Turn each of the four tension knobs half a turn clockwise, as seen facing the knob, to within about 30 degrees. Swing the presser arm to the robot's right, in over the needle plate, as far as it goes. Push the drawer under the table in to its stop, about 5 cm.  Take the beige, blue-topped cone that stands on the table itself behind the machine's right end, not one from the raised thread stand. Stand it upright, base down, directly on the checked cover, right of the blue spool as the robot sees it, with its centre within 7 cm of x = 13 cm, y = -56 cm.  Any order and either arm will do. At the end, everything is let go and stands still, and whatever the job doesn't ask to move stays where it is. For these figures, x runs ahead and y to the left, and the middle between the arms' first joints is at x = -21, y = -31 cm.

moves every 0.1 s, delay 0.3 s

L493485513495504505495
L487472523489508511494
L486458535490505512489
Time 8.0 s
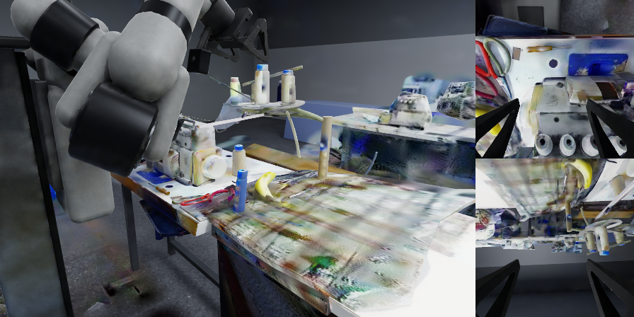C517 R508501416558562553435497576089e467521331 L441561499498600500436499577089e360492510

L484453531491502513493
L482452524495494510487e514441492
L483452519500487508490e504439484
L486454509504485502488
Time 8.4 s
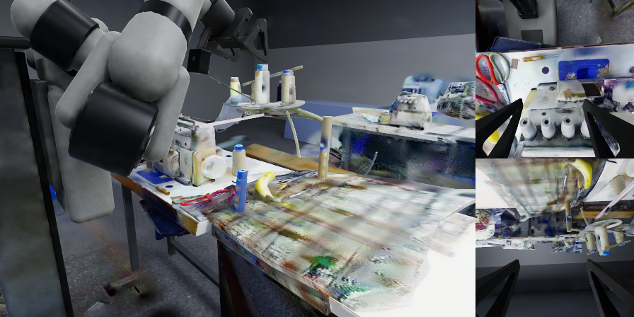C517 R508501416558562553435497576089e467521331 L434547509480596482440503580077e364482510

L488461502506483499494
L487470496506483495490e472464469
L487472495508484492493e480448456
L485470495511486489486
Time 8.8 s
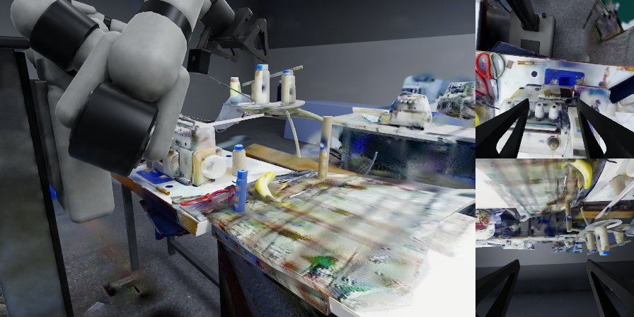C517 R508501416558562553435497576089e467521331 L426531514477595479423496564060e362462503

L482473495512487487490
L483483494509491487488
L487488496508494488494
L489491496507495489500
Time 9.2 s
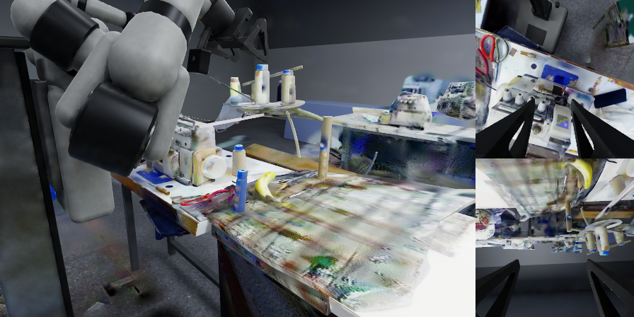C517 R508501416558562553435497576089e467521331 L418524511494599485411501546042e353449487

L492494497505497493500
L492496498505497491500
L490499496506496486500
L490497496506496489500e480507469
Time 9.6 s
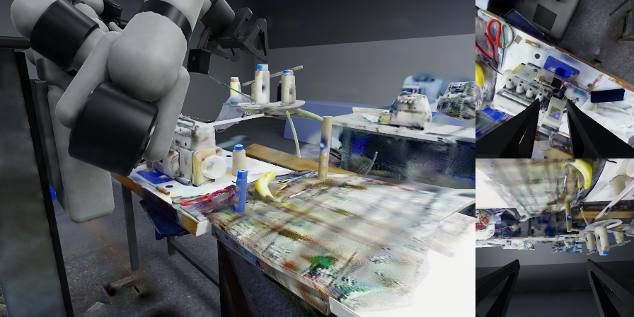C517 R508501416558562553435497576089e467521331 L414520510508600494409510541036e345443471

L494498499507496487500e479511470
L495504501508496484500
L498508501508495484500
L501508504507494485500
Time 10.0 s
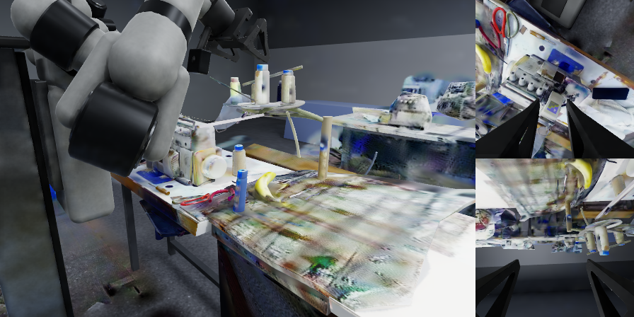C517 R508501416558562553435497576089e467521331 L410521509524597503410522537036e339444459

L502508503505495488500e486517486
L504508503504496491500e487518493
L508507506504497491500
L508509506503496492500
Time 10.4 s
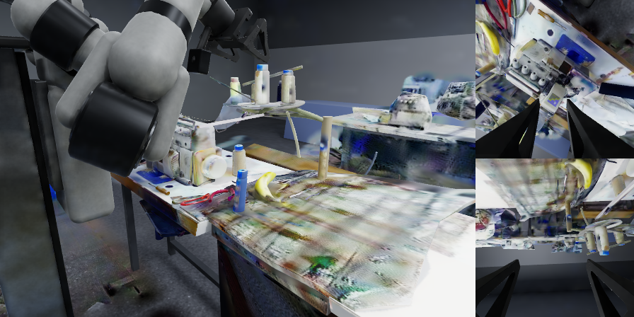C517 R508501416558562553435497576089e467521331 L409526510542590513413537532036e334449451

L508511504502496492500
L508510503502497493500e493513502
L509510500501498494500e492515503
L510507503502497494500
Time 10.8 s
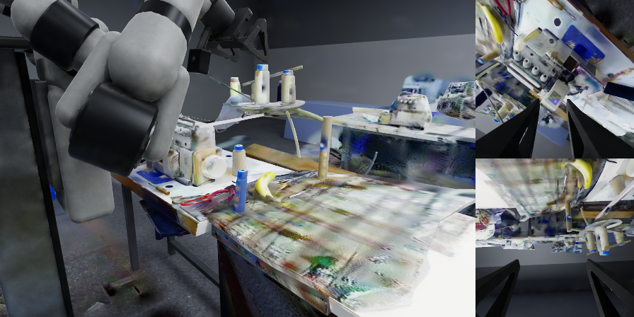C517 R508501416558562553435497576089e467521331 L412530513551584521415544529036e331454450

L510508502502497494500
L510511499500497495500
L512510499500498494500e497510508
L513510498501498494500e496512508
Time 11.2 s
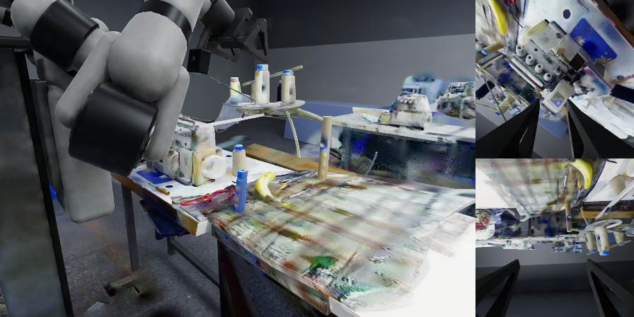C517 R508501416558562553435497576089e467521331 L415534513556579525418550526036e329458452

L510506501502498495500
L510504501501498495500
L511507498500498495500
L511510496500499495500
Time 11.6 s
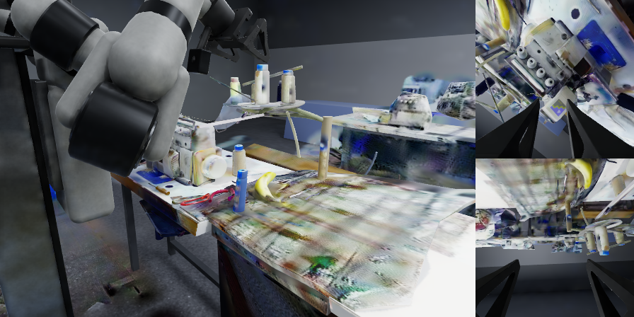C517 R508501416558562553435497576089e467521331 L420538512560575528420556523036e328460455

L512509495500499495500e500508510
L512510494500499495500e500509511
L513506498501498495500
L514505500501498495500
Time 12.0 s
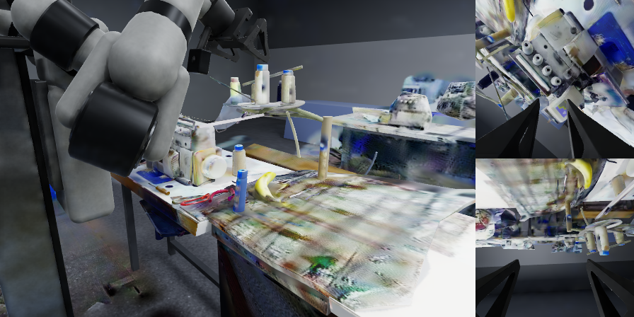C517 R508501416558562553435497576089e467521331 L424542511564571529423561521036e329461459

L511508496500499495500
L510508494499499496500
L509510493499498496500
L512509492499499495500
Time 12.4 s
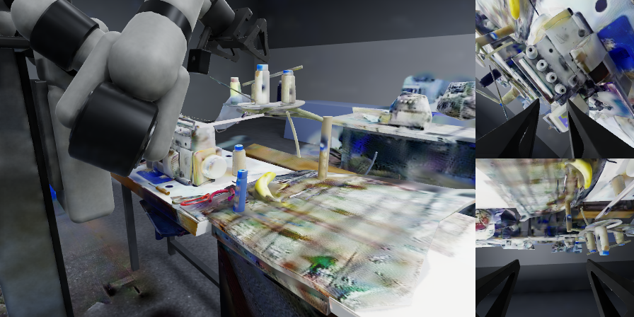C517 R508501416558562553435497576089e467521331 L430543511568565533427566520036e331463465

L512510491498499496500
L512509491499499496500
L511510490499499496500
L512510489498499495500
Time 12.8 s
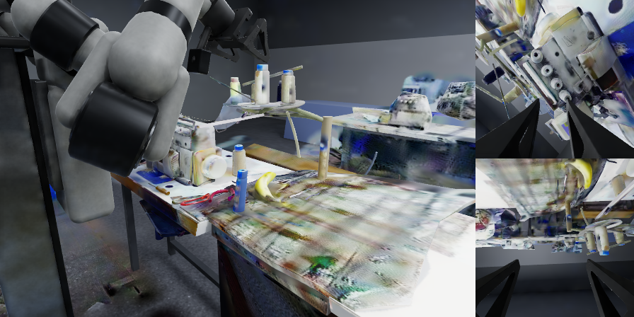C517 R508501416558562553435497576089e467521331 L434546510570561536430569518036e334463472

L513508490498499495500
L512509488498500496500
L512508488498500496500
L511508488498500496500
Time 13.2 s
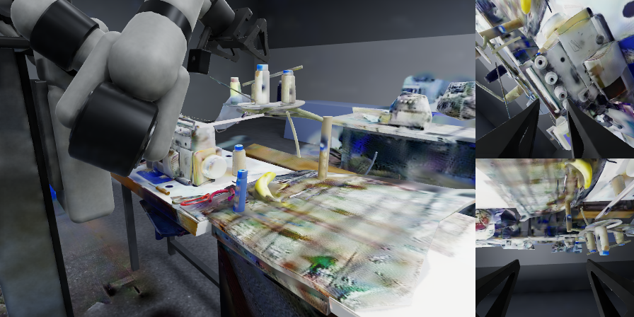C517 R508501416558562553435497576089e467521331 L439549508573557538434573517036e340464480

L510507489498500497500
L509506490498499497500
L508505491498499496500
L508505490498500497500
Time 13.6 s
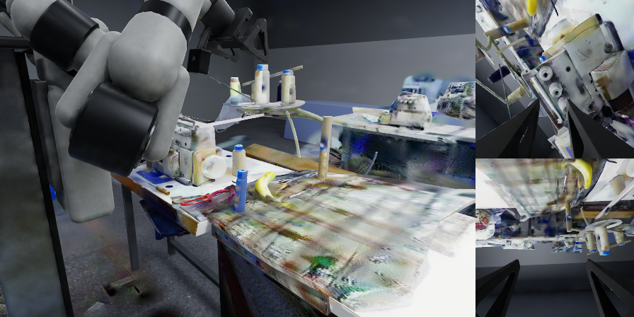C517 R508501416558562553435497576089e467521331 L443551506575554538437576516036e346467488

L507504492
L507502494499500497500
L506502494499500497500
L505503494
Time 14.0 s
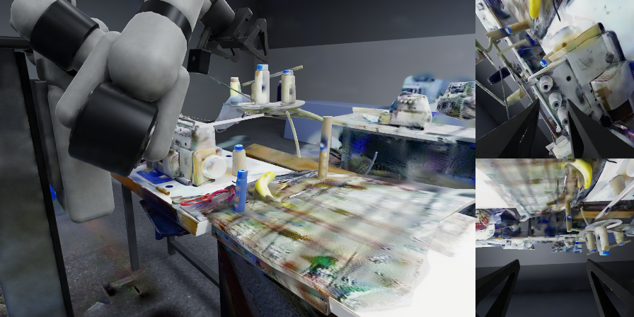C517 R508501416558562553435497576089e467521331 L446553503576553538439578514036e350470493

L505502495499500498500e502510507
L505502496499499497500e502511507
L500504495
L499505498
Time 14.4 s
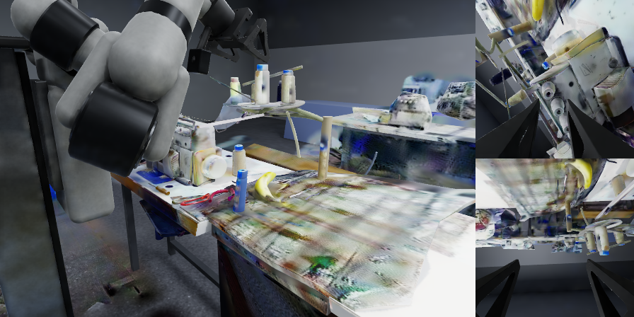C517 R508501416558562553435497576089e467521331 L449554502578550538442580514036e352472496

L502503500
L503504500
L504503502
L503504503
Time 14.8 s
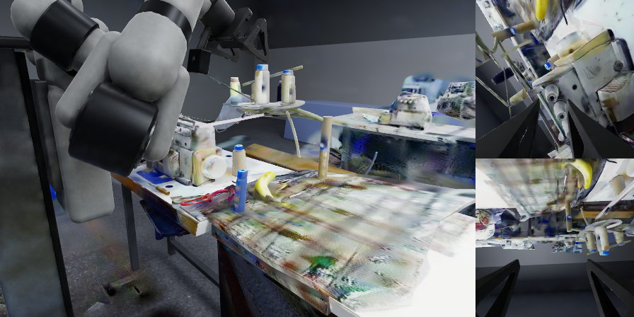C517 R508501416558562553435497576089e467521331 L450554501578549538442581513036e353474497

L502504503
L501505503
L501504503
L499503502
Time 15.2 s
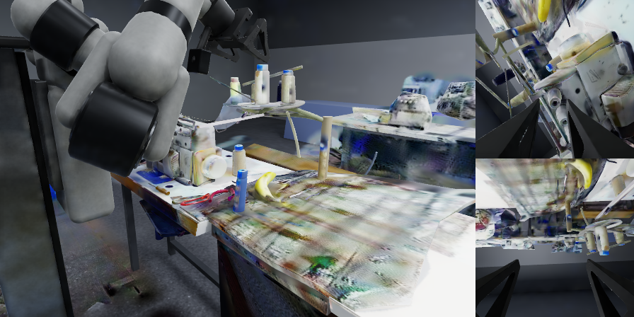C517 R508501416558562553435497576089e467521331 L452554501579549538443581513036e355475499

L499502500
L498502501
L498502501
L498502501
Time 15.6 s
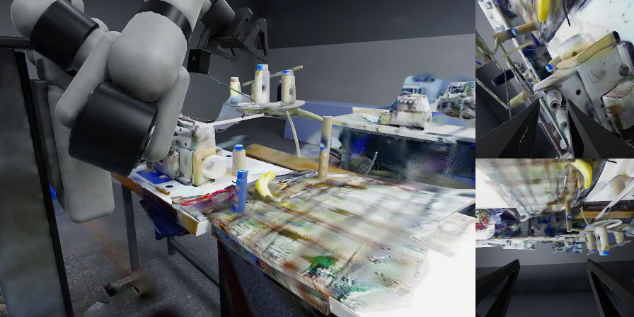C517 R508501416558562553435497576089e467521331 L452555502579549538443581513036e355476499

L498502500
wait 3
L501501502
L502501504
L502501505
L502500503
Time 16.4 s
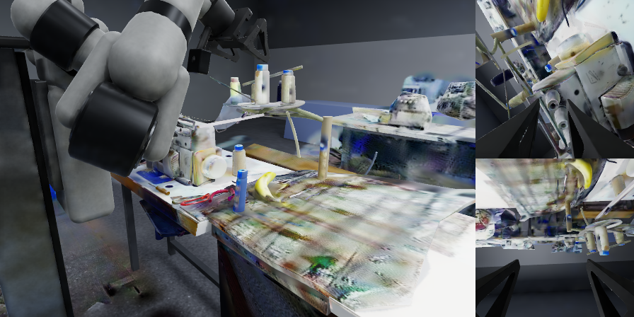C517 R508501416558562553435497576089e467521331 L452556502578549538443581512036e355476499

L503501501500500499495
L505501501500501499495
L505502501
L505500501
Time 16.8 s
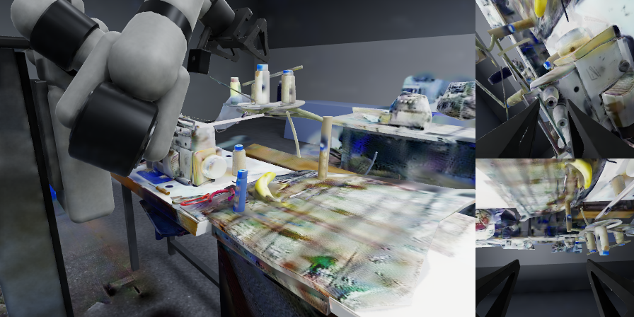C517 R508501416558562553435497576089e467521331 L452556504578549540442581512034e356476500

L504500498499501499495
L503499497499501499495
L502499498500501499490
L501500498500501500490
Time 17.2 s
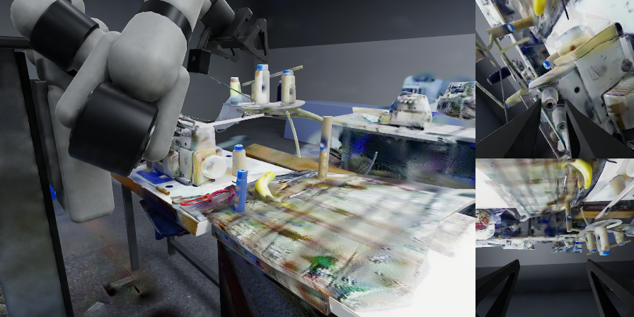C517 R508501416558562553435497576089e467521331 L453557506577549540442581512029e356477500

L501501498499500500490
L501500499500500500491
L500501498499500500495
L501501498500500500495
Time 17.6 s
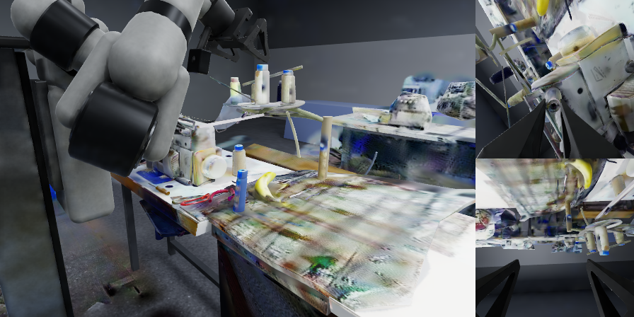C517 R508501416558562553435497576089e467521331 L454556506579548540444582513019e357477501

L500501498505503504495
L501500498509506508505
L500502499515510513500
L501501500519512515500
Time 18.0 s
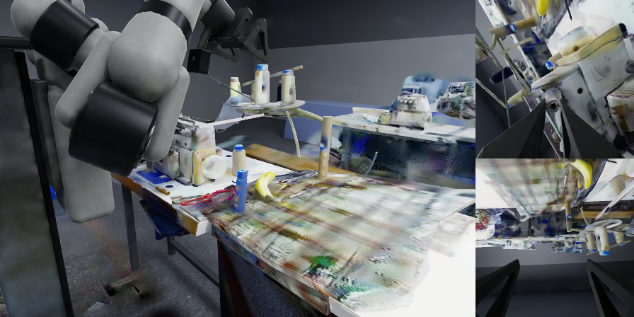C517 R508501416558562553435497576089e467521331 L454556506578548540443581515019e357476500

L500501499520513516500
L500500500521513517500
L501500500522513517500
L500500500522513517500e497494496
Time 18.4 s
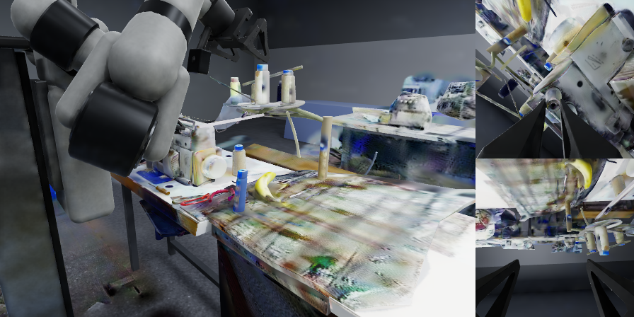C517 R508501416558562553435497576089e467521331 L454556506574553541433561542019e358472499

L500501500522514518500e493497496
L498503500521512518500
L499502499521512517500
L500500500522513517500
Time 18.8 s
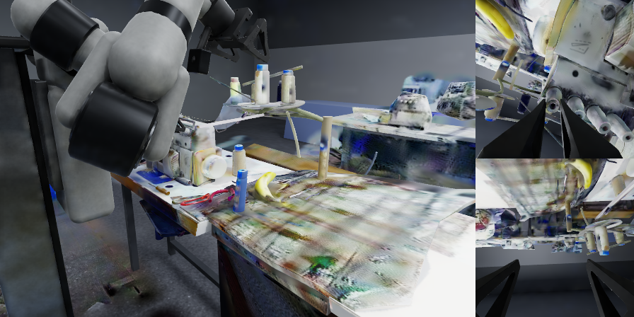C517 R508501416558562553435497576089e467521331 L454556506569556546433526569019e360468497

L499501500522514517500e499499499
L499500501522514517500e497502501
L497503500520512517500
L498501501521512517500
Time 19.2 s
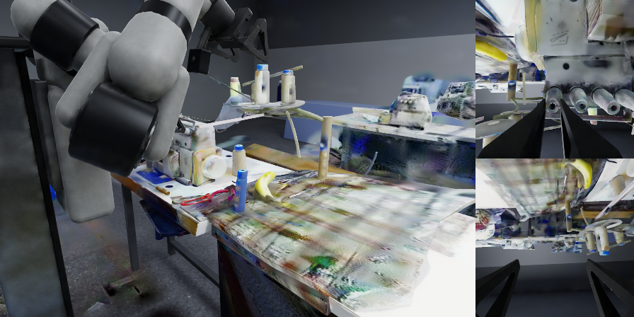C517 R508501416558562553435497576089e467521331 L454556506564557552445486582019e361465496

L500500501522512517500
L499500501522513517500e513499505
L499500501522513517500e513500505
L498501500521512517500
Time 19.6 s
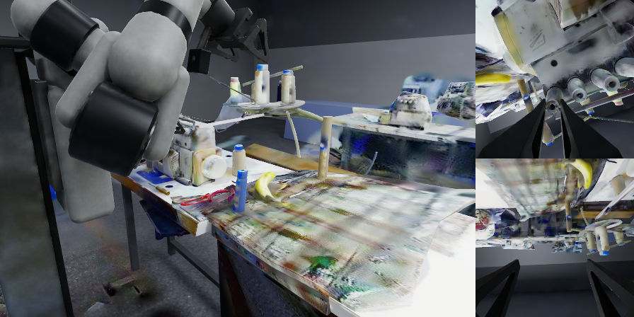C517 R508501416558562553435497576089e467521331 L454556506560555559466451580019e363465497

L499499501522512517500
L499499501522513517500
L499501501522513517500
L498501501522513518500
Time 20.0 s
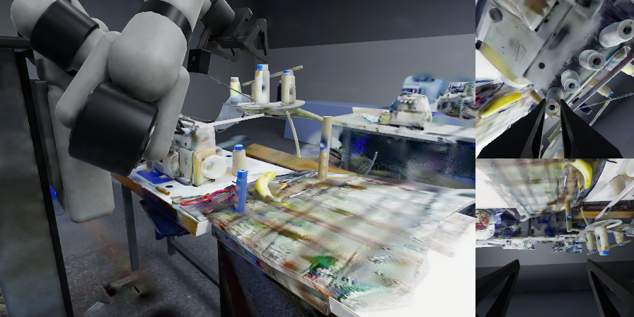C517 R508501416558562553435497576089e467521331 L454556505558549565495423564019e372464499

L499500501522513517500
L499501501521513517500e527506504
L499500501521512517500e526510505
L499499500522512517500
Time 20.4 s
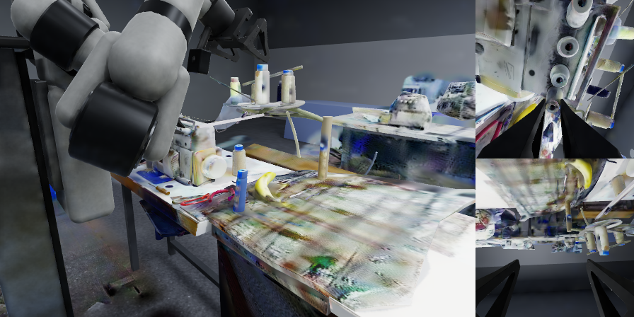C517 R508501416558562553435497576089e467521331 L454556505559542568525409534019e383463500

L500499501520511515500
L500499500518510513500
L500499500514508510500e518507500
L500499501510507508500e514503498
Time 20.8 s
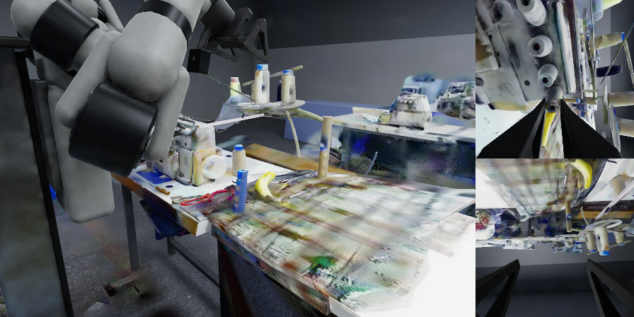C517 R508501416558562553435497576089e467521331 L454556505562536570549413501019e395466501

L501498501505503504500
hold
hold
hold
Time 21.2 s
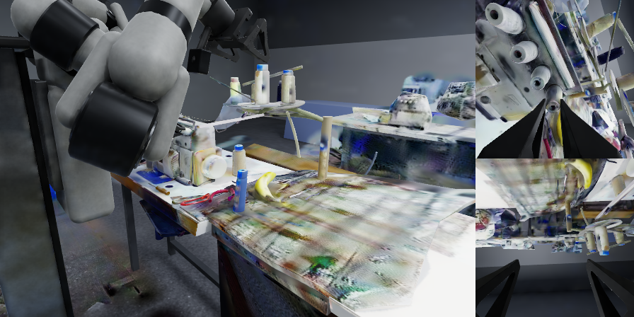C517 R508501416558562553435497576089e467521331 L454556505564533569558420484019e401468501

hold
L499499501500500500517
L499500501500500500517
L500500500500500500512
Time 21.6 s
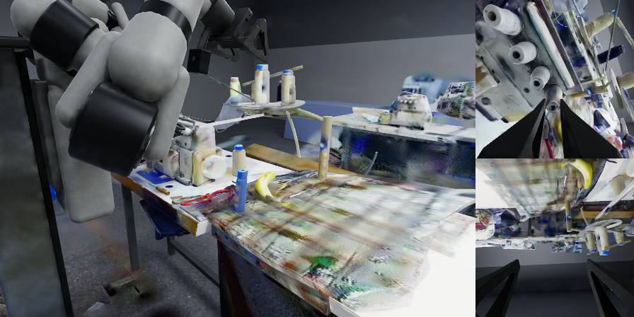C517 R508501416558562553435497576089e467521331 L454556505564532570558420484019e402468501

hold
hold
hold
hold
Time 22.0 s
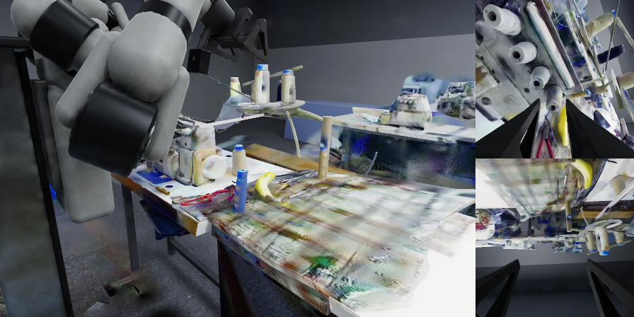C517 R508501416558562553435497576089e467521331 L454556505564532570558420484034e401468501

L496498496497498497500
L491496492493496494500
L490496490491495493500
L491494492491494492500
L491494494491494491500
L491494494493494492500
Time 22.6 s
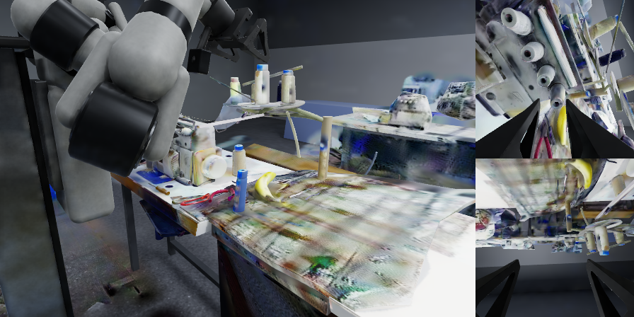C517 R508501416558562553435497576089e467521331 L451555503562535570555417492034e398467501

L493498497484490487500
L498500498475485480500
L498500501468480475500
L498500500463478471500
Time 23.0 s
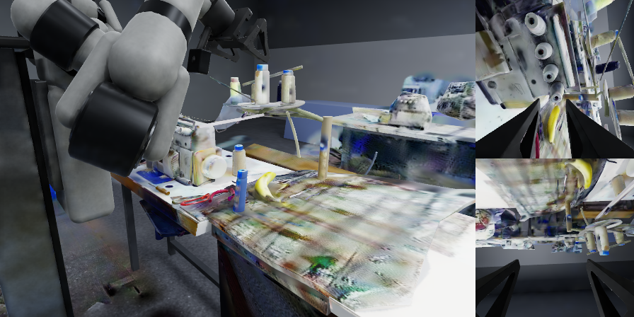C517 R508501416558562553435497576089e467521331 L448554501561537570543410510034e387465501

L499498500462477469500
L498498501463477469500
L499500499462477470500
L499500499462477470500
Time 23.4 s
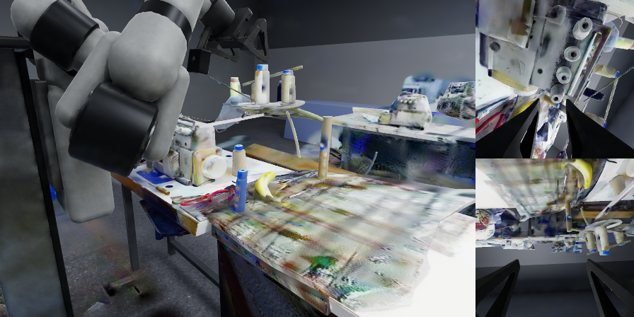C517 R508501416558562553435497576089e467521331 L448554502557549566498420560034e367465498

L499500500461477470500
L498501500461477470500
L499500501462477470500
L497503502462477471500
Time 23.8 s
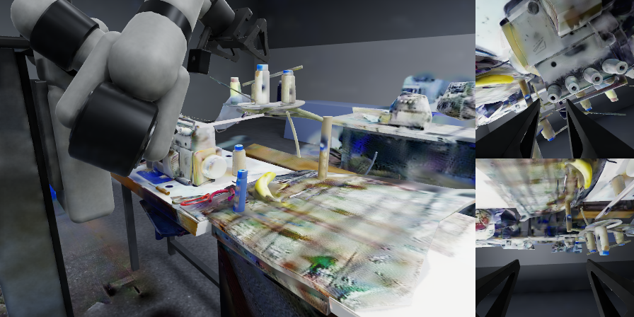C517 R508501416558562553435497576089e467521331 L448554500561557554450474583034e352467493

L497503503465478473500
L498502502467479474500
L496501503479486483500
L495499504490493492500
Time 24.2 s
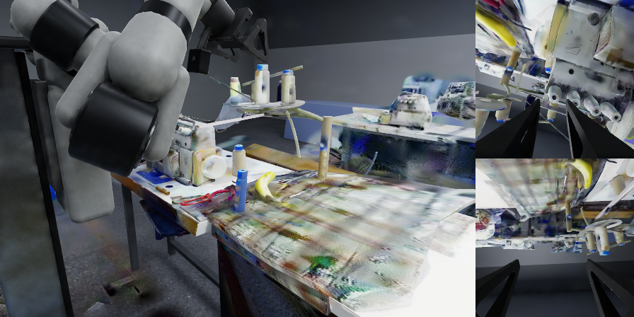C517 R508501416558562553435497576089e467521331 L448554501570556544430541559034e349470493

L495497508495496495500
L496496508496496495500
L495498506496496496500
L497498504497497497500
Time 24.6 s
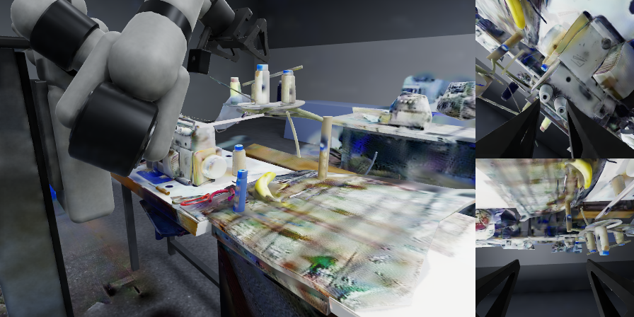C517 R508501416558562553435497576089e467521331 L446555503573553542432563538034e349473494

L499497505497497497500
L500497505497497496500
L499498506497497496500
L499499505497497496500
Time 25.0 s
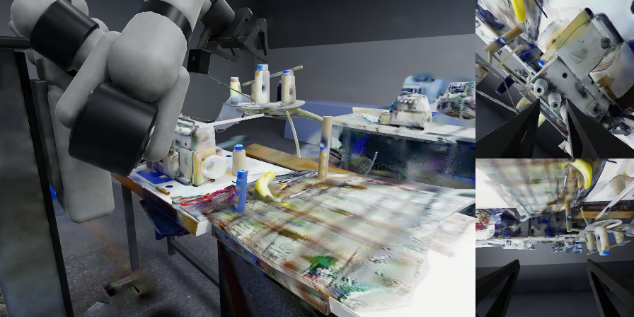C517 R508501416558562553435497576089e467521331 L445555505574553542433567532034e348472493

L498498507497497496500
L498499507497497497500
L498499507497497497500
L500500505497497496500
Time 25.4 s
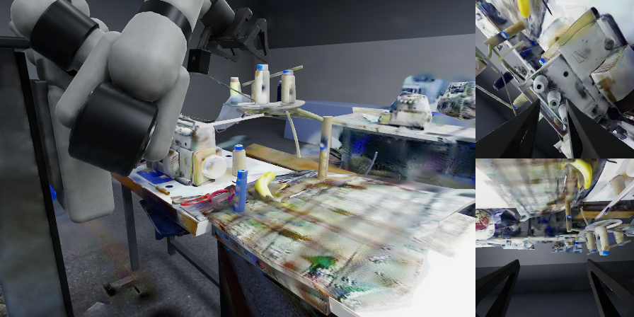C517 R508501416558562553435497576089e467521331 L444554506575551542436572527034e348472493

L501501504497497496500
L502502505497496497500
L503501506497496497500e508501505
L504500505497497496500e509501505
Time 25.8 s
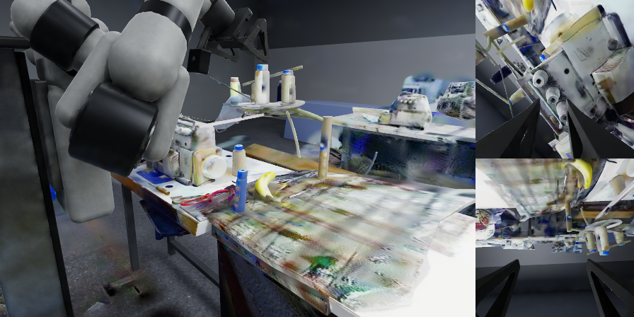C517 R508501416558562553435497576089e467521331 L444554508576550542439576521034e348472494

L507494506500499496500
L507493505502500497500
L502497504
L501498503
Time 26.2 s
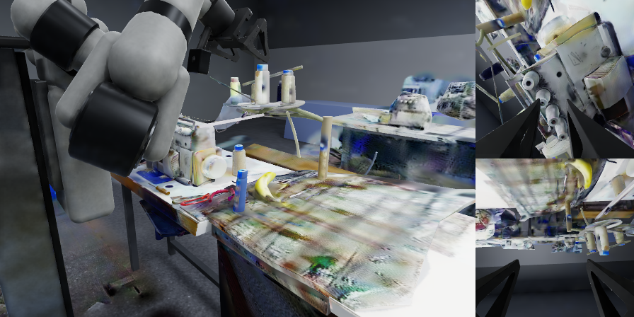C517 R508501416558562553435497576089e467521331 L445556508576550542440579514034e350473495

L501498502
L501498502
L501498502
hold
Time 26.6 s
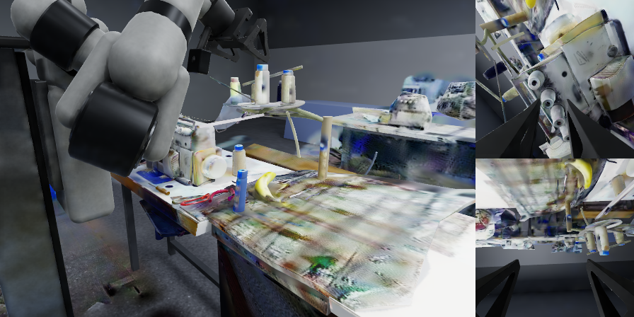C517 R508501416558562553435497576089e467521331 L445556509576550543440579514034e350473496

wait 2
L502499502
L504499503
L504500503
L504501502
